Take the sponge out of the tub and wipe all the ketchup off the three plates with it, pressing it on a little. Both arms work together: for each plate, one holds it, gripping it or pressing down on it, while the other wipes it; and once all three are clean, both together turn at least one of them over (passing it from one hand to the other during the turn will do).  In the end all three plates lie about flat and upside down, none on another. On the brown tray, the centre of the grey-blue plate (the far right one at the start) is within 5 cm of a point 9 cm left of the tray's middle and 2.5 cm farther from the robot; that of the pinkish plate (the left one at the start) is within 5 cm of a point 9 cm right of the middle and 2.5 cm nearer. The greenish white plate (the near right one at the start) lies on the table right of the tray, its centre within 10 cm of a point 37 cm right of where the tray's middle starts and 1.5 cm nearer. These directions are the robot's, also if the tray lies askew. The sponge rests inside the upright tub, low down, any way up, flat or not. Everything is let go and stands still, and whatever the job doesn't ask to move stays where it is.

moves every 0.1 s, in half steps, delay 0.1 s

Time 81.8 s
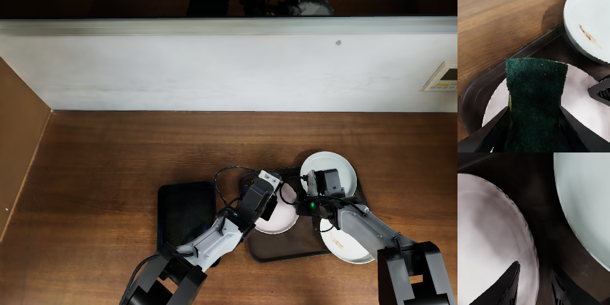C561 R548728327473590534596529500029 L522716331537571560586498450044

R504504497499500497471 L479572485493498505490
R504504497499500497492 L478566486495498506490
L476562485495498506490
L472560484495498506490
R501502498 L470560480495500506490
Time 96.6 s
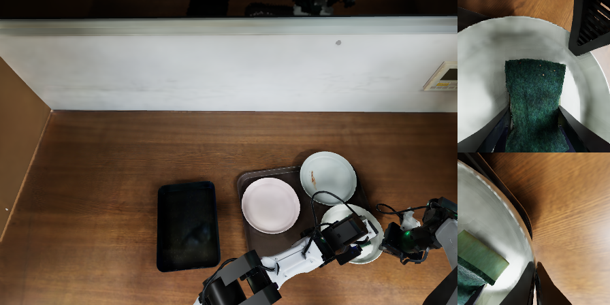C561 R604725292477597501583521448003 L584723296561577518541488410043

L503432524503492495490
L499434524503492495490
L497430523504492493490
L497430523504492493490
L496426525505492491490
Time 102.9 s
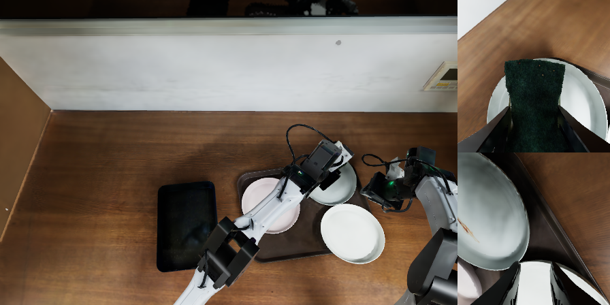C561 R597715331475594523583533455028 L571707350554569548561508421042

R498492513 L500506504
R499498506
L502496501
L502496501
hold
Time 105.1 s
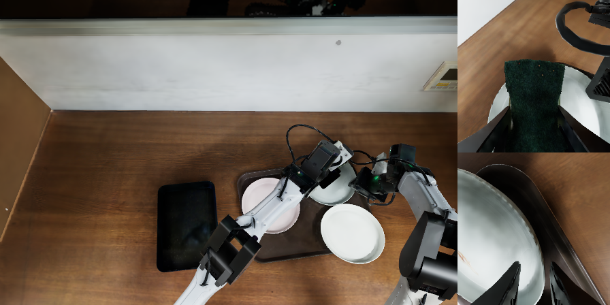C561 R594726340475593527583534456028 L573709353556565551561509421042

R499514484494500499472 L496586500491496504490
R501508489496500500472 L495580502492496503490
R500504496498500499491 L493570501492496503490
R500502496 L488566501492496503490
R500502496 L487566498492498503490
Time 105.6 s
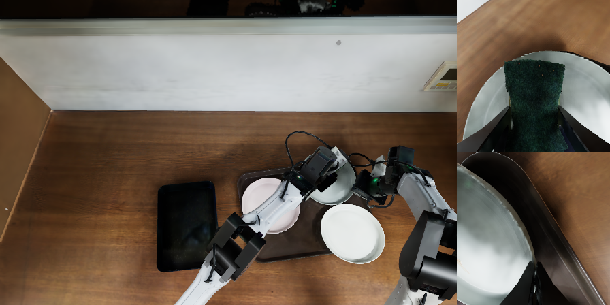C561 R594728338475594525583534456003 L574721354555566550561508421042

L486566497495498502490
L476566494493498505490
L466570492494498508490
L459558484495498509490
L449554472497498514490
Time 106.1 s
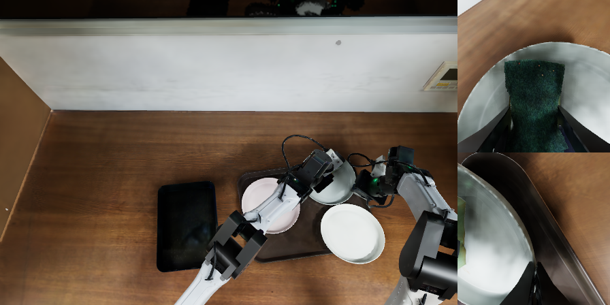C561 R594728338475594525583534456003 L573725356557562553562509422042

L451556450494498517490
L457560435491496518490
L470562426487496516490
L482562421486498515490
L485560441480500508490
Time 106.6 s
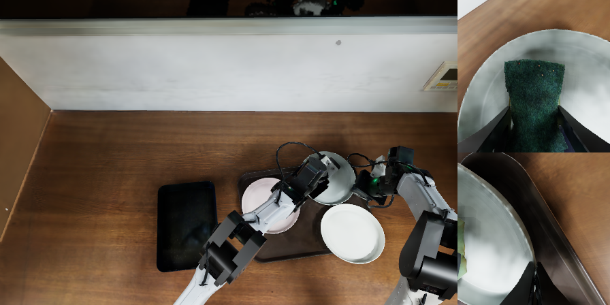C561 R594728338475594525583534456003 L569725351555561557563514424042

L482556457470502501490
L481552484470504498490
L484546501470506498490
L491542518476504499490
L494544533484502501490
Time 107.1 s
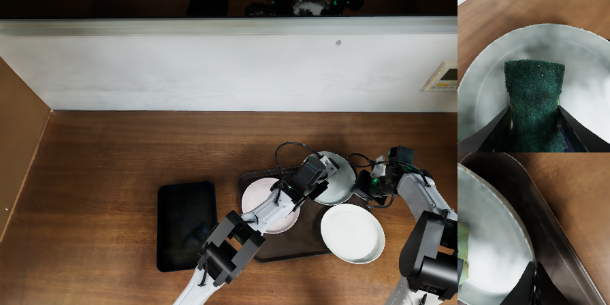C561 R593728338475594525583534456003 L569725352558564550562506422042

L499548524488500505490
L501550512489500508490
L486554488493498510490
L472554472498498513490
L469558451495498513490
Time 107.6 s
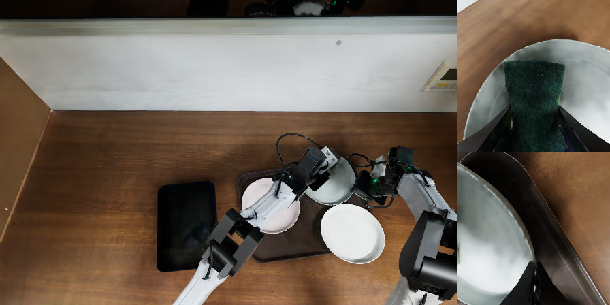C561 R593728338475594525583534456003 L571724357559562551562505422042

L468560430492498516490
L479562418487498516490
L489562411486498515490
L505536424485500512490
L519510436483502511490
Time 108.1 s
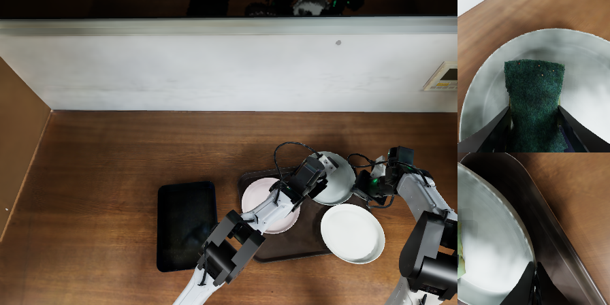C561 R593728338475594525583534456003 L568725351556562555564511424042

L517480448485502508490
L517458457487502503490
L515444467492502498490
L515430476
L515422483499500493490
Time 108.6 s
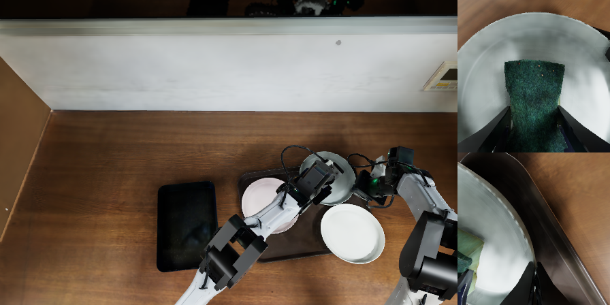C561 R593728338475594525583534456003 L569726345551571549563509423042

L516416486502502492490
L517412489505502491490
L517410489505502489490
L515410488505502489490
L515414488505502489490
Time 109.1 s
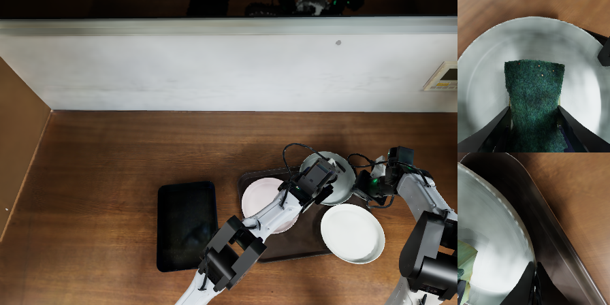C561 R593728338475594525583534456003 L569722345550572548563508423042

L514416487505502491490
L514418485505502491490
L515422488505502491490
L515428488505500489490
L514432489505500489490
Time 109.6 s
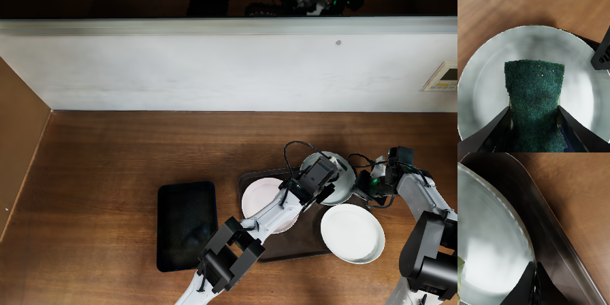C561 R593728338475594525583534456003 L569719344550572548563508422042

L513436488505500491490
L513438488505502491490
L513438488505502491490
L510446489504502493490
L506468492
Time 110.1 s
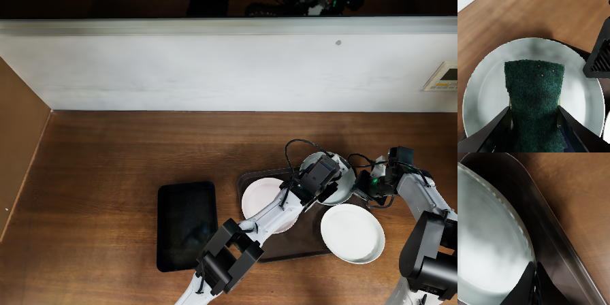C561 R593728338475594525583534456003 L571711344553568550563508422042

L500496496
L497514496
L498514499
L498514499
L498514499
L498514499
L498512499
L499512497
L501512498
L499512497
R502498501500500500526 L481512493497494501490
R502498501500500500526 L464512486495488502490
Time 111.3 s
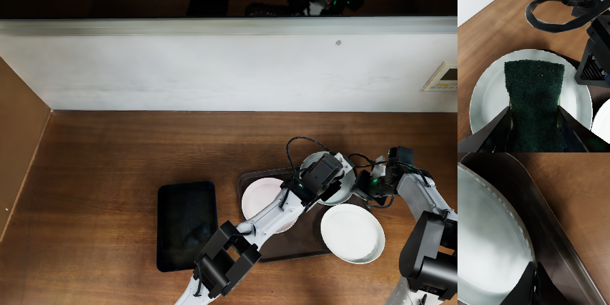C561 R594728337477594524584531455011 L571710343554568550563507422042

R495494504502498505517 L438508477493478501490
R487488509503498511500 L426476478497472496490
R483486511505496512500 L417450482501466494490
R489472517508496511500 L412448487503462495490
R495458518508496511500 L407460488502460496490
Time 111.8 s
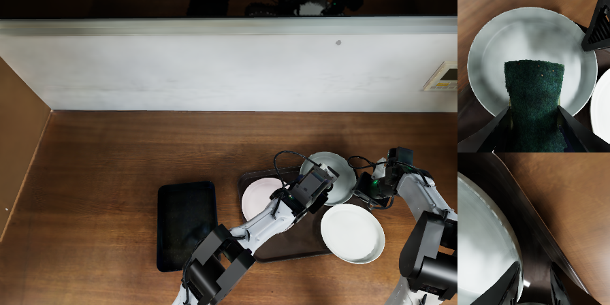C561 R596729335480596520584527453028 L558714334546573550571502430042

R499446524511496510500 L402474490501460498490
R502446532513496509500 L421480500503468499490
R506434528516496508500 L421478500504466497490
R508422520518494509500 L415478495504464497490
R511410517521492508500 L404478487501462498490
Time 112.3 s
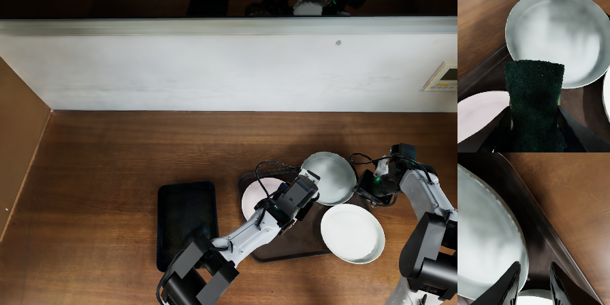C561 R596725334479596516584526452028 L543714329536576554582501443042

R509412522523492507500 L424474499504468497490
R501398525529488506500 L422476498505468498490
R494390524532484507500 L412482491504466500490
R492384521535482507500 L401486483503462499490
R493396523534484508500 L422482494504468500490
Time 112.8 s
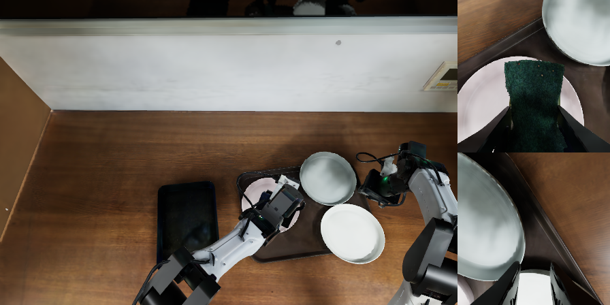C561 R598717332480596517586526457028 L529713324527577557591499458042

R487398520534482508500 L420482493504468500490
R482398518533480510500 L412488487504466502490
R479390514535478511500 L396492480504462502490
R482400518533480510500 L418490489504468502490
R484396519536480509500 L416490489504468502490
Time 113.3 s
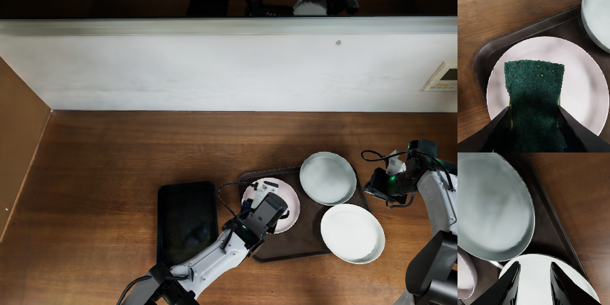C561 R597708330479595521590528466028 L515711320518578561596498474042

R481396515535478511500 L410492483504466502490
R480388512535478511500 L395494478503462504490
R482398518535480511500 L419490488505468503490
R480396517536480509500 L419490488507468504490
R478396511536478509500 L411494481505468503490
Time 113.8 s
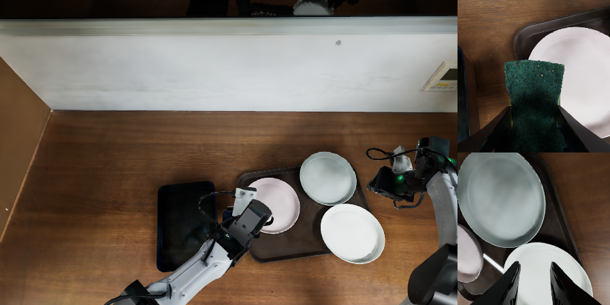C561 R597700329477594525592529476028 L503710315509578562599498489042

R478388509536476509500 L394496475504464505490
R480396512536480509500 L416494484506470505490
R479396514536480509500 L419494483506470505490
R478396509535478511500 L410498479506468505490
R477388506537476510500 L394498470506464505490
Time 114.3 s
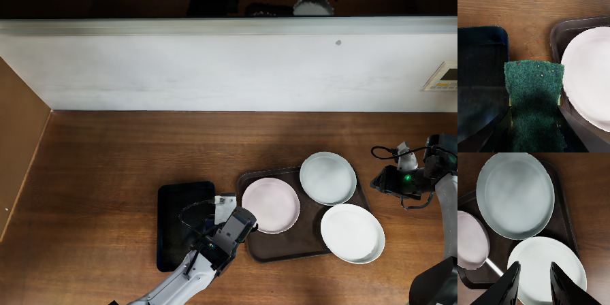C561 R595691327474593527594531486028 L488710310498578562600498506042

R479398510536480509500 L418496481506470505490
R478398509536480509524 L423496483506472505490
R477402506533480510524 L424498481506472505490
R477404506533480510512 L419500479505472507490
R478406507533482510500 L430498482505476507490
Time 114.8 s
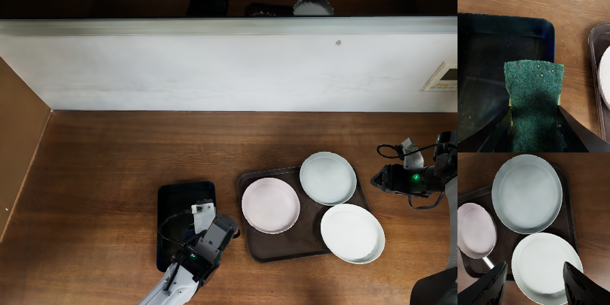C561 R594683326471591530595531496052 L475709306489577563598497521042

R478410507533484510500 L438500484504480506490
R478418507530486511500 L450502488503484508490
R478422507530488511500 L456502489503484508490
R478426507529488510500 L460502491503486508490
R478426507529490510500 L456502489503486508490
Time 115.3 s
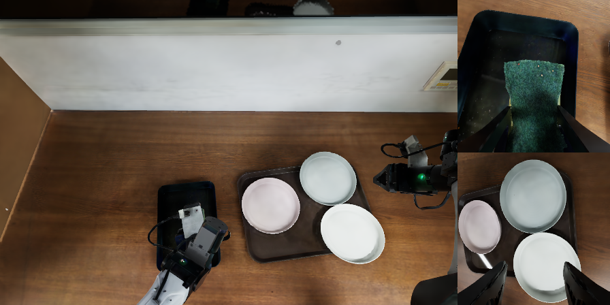C561 R594679326470590532595531501052 L469709304485577562596497528042

R478424507529490510500 L458502490503486508490
R478424507529490510500 L459502488503486508490
R479422505528488512500 L459504488503486508490
R481428506526490511500 L464502491503488508490
R482432509526492511500 L470504493503490508490
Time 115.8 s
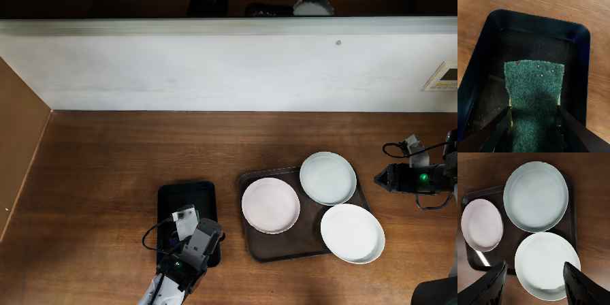C561 R594677325469589533595531504052 L466709303482576562595497531042

R481440511526492511500 L474504494503492508490
R479440510526492511500 L476504494503492508490
R480440508524492510500 L475502496503492508490
R480440508523494512500 L477500497503492508490
R482446509521494511500 L481500497502494505490
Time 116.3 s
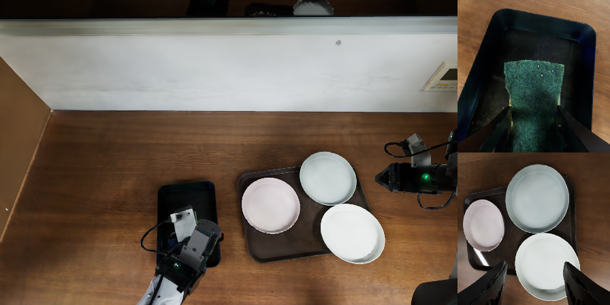C561 R593674325469588536595531507052 L464709302480576562594498533042

R483462507517494511500 L489498499
R484480505509496509500 L494500499
R489494503504498506500
R495498504
hold
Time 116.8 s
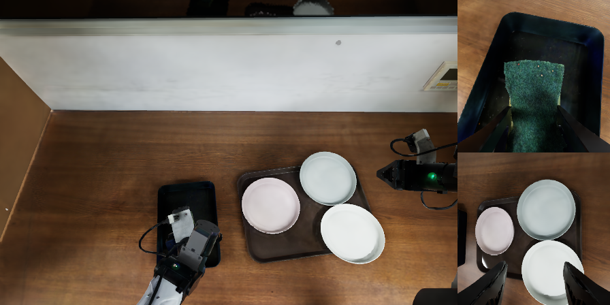C561 R591669326464584541593535511052 L462709302477575562594500535042

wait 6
R502504501
R502504501
R502504501 L501512498
L501524498
R500504500 L500550500
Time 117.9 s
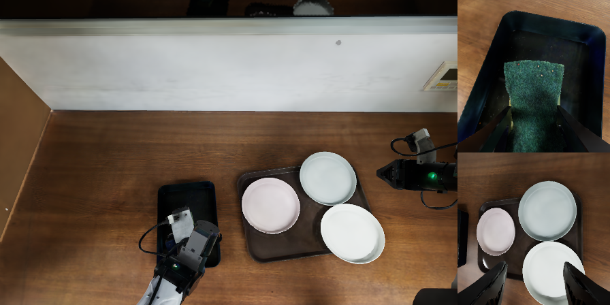C561 R591668326464583542593535511052 L462710302477575562594500535042

L499572502499500502490
R501504498 L496586495494498504490
R501504498 L495586493493498505490
R501504498 L496562495
R501504498 L496546495
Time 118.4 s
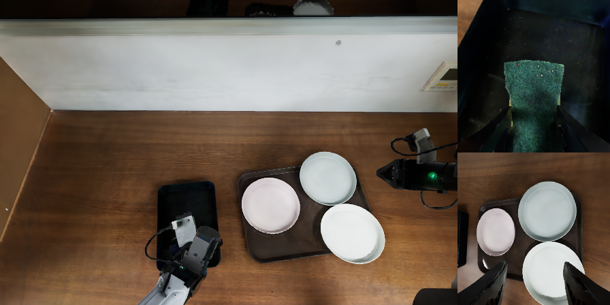C561 R591668326464583542593535511052 L462725302477576561594500535042

R501504498 L498524499
L499512502
L499502502502500501524
L500498504502500501524
L503476508502500501514
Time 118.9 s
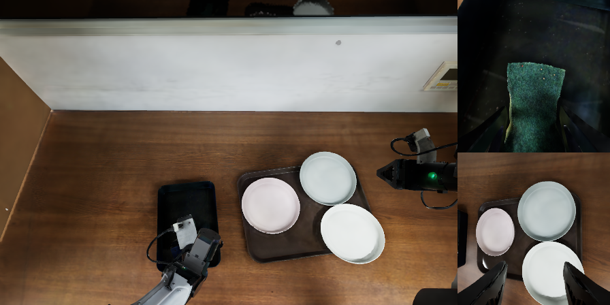C561 R591668326464584542593534511052 L462728301477576561593500536064

L506454514
L519418523504500497500
L535388536508500493500
L561402534505500487500
L584426525500502482500
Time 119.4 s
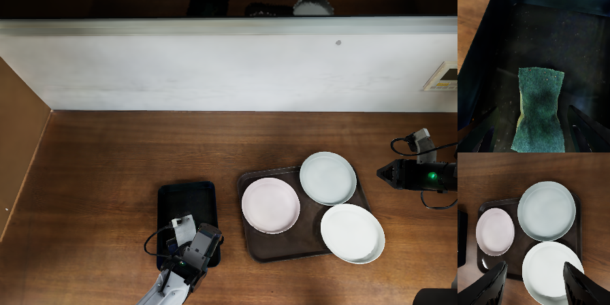C561 R591668326464584542593534511052 L463716301475579556593505535064

L581454517497500483500
L588476511494500481500
L597488509489500478500
L607492505488500476500
L587492506491500478500
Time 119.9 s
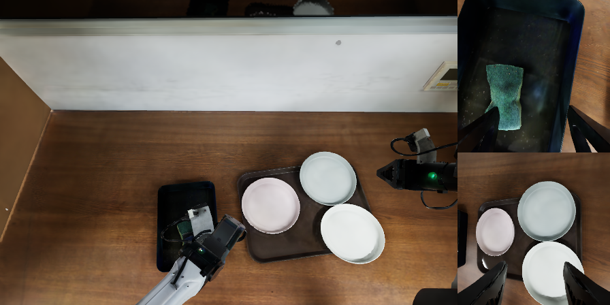C561 R591668326464584542593534511052 L478711302481584551594500534064

L589494503489500478500
L595496499484500478500
L610496500482502477500
L589496501488502480500
L590496499486502479500
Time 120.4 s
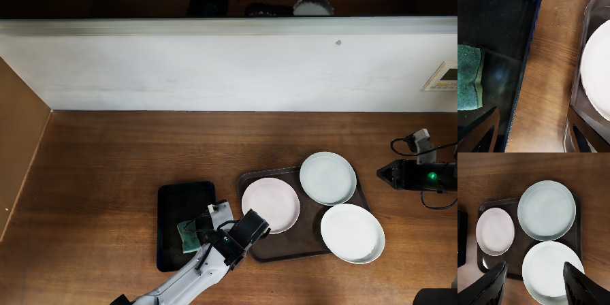C561 R591669326464584542593534511052 L493711301490590543594495534064

L597496495483502480500
L613498495480502478500
L590498495485502481500
L590500492483502480464
L595498490483502480464
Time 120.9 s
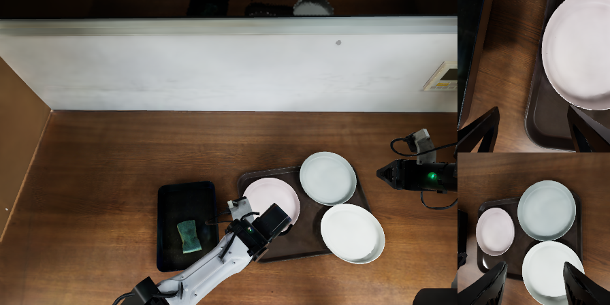C561 R591669326464584542593535511052 L507711300497594533593490534046

L613498490480504478483
L590500490482504482500
L590500490482504482500
L597500487480504481500
L613500486479504480500
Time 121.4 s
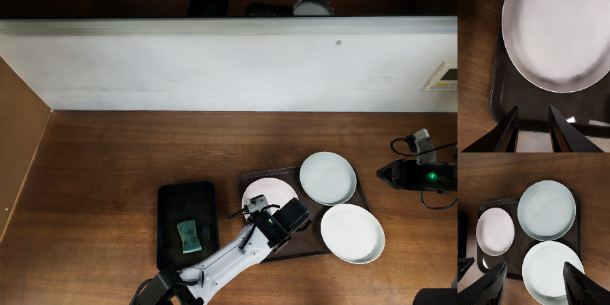C561 R591669326464584542593535511052 L523711300506597524593485534029

L590502486481504484500
L589502485480504483500
L596500484478504482500
L612500483477504479500
L590504481482504482500
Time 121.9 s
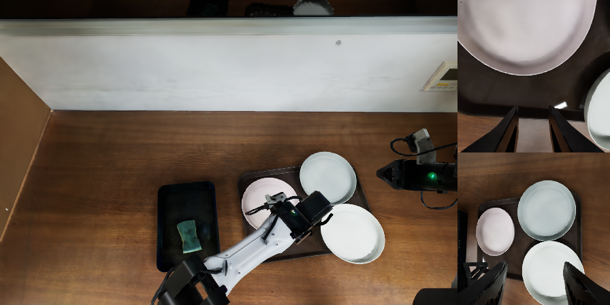C561 R591669326464584542593535511052 L539710299515598514592482535029

L582504479481504484500
L577502481483504485500
L580502485483504485500
L569504479484506487500
L561504482486506488500
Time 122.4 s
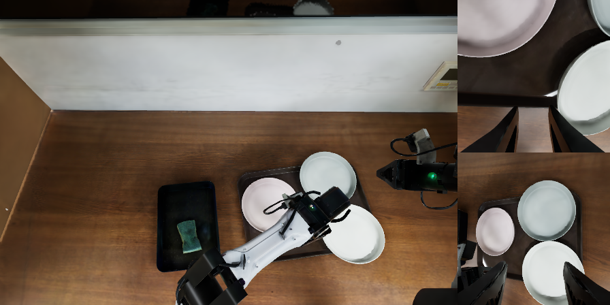C561 R591669326464584542593535511052 L550710298522597506591478536029

L551504483487504491500
L547504483488504492500
L542506483490504493500
L542506483490504493500
L540506482490504493500
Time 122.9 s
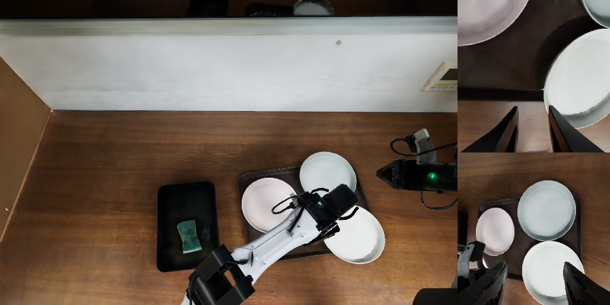C561 R591669326464584542593535511052 L555710298525597501590477536029

L542506483490504493500
L538506483492504494500
L531506484492504494500
L525506486494504495500
L522506487494504495500
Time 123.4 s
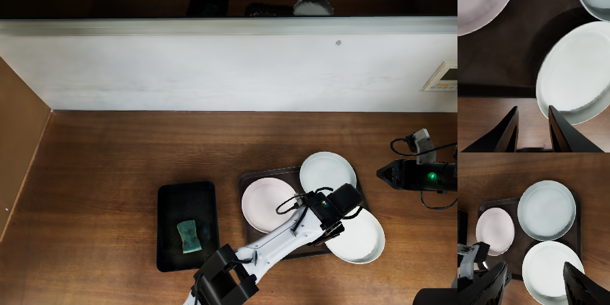C561 R591669326464584542593535511052 L558710297526596499590476536029

L522506487496504495500
L522508489495504497500
L517506489
L511504492
L505502496
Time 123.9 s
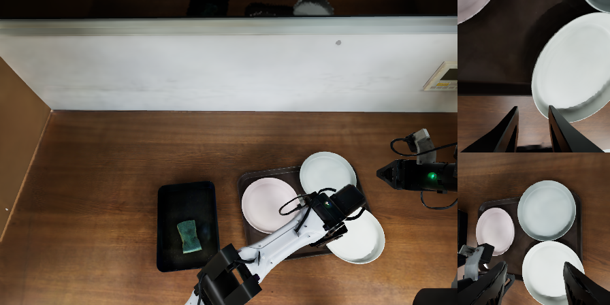C561 R591669326464584542593535511052 L560711296528596497590475536029

hold
hold
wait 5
L501512498
L502524496
L504550493498500504500
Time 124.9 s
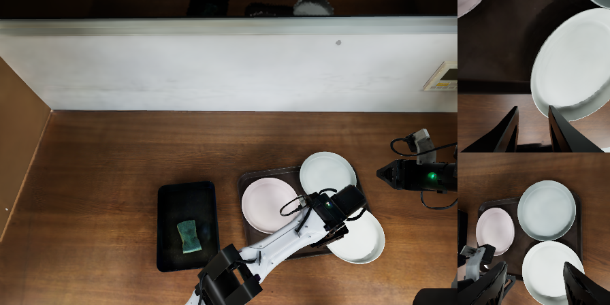C561 R591669326464584542593535511052 L561711296529596497590474535029

L504578488496500507500
L504590488494500508500
L503588490495498509500
L503564495497498505500
L504546497
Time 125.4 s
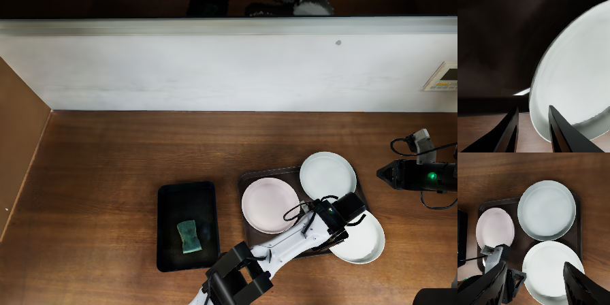C561 R591669326464584542593535511052 L565723295528596495590476536029

L499532497
L496524498
L496514500
L496510500
L496510500
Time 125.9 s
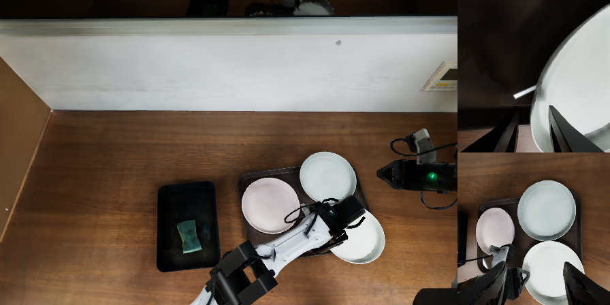C561 R591669326464584542593535511052 L565726294527596495590477536029

L496510500
L494510499499500502472
L492508498499500502472
L494504499499500502492
L492506498
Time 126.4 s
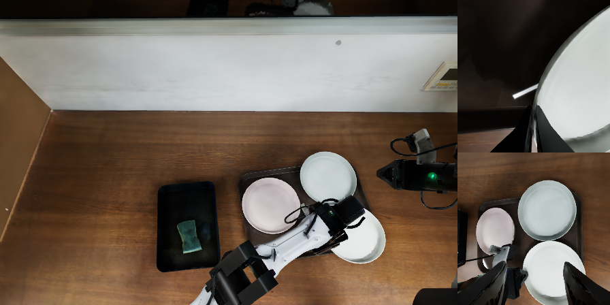C561 R591669326464584542593535511052 L566726295528596495590476536005

L493506496
L493506496
L493504496
L495504497
L500494500
L503482504
L506452505
L512428508
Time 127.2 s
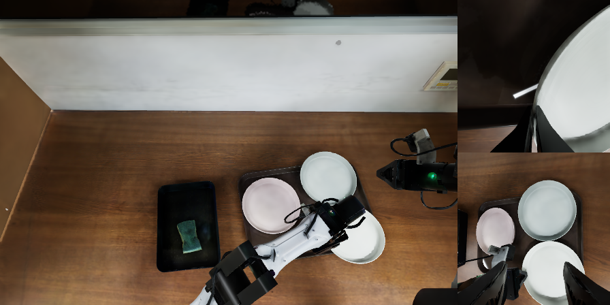C561 R591669326464584542593535511052 L564724294525597494590479537004

L519440512
L533430528510500485497
L538416540514498478497
L546430564520496465497
L548452585523494455497
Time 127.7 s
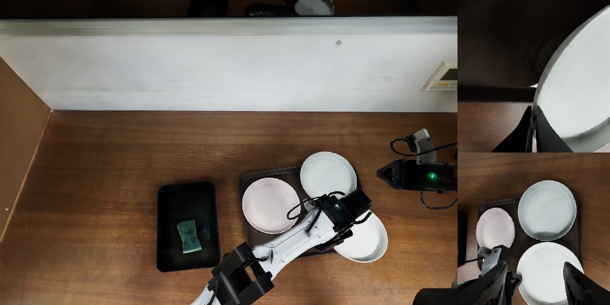C561 R591669326464584542593535511052 L567716296528596496590476537004

L531468597525492452497
L514460595525494452497
L509434588530496450497
L508418581534498448497
R498500499 L498414571535500448497
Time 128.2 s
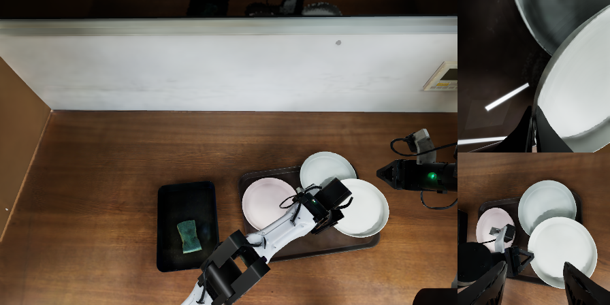C561 R591669326464584542593535511052 L570723314553584513576446537004

R496500498 L487414565534500450497
R486496493504494500500 L474412556535500453497
R474492489508490497500 L467406551537500454497
R458482481515486497500 L458398539541502456497
R449468476521482495500 L455394531541502458497
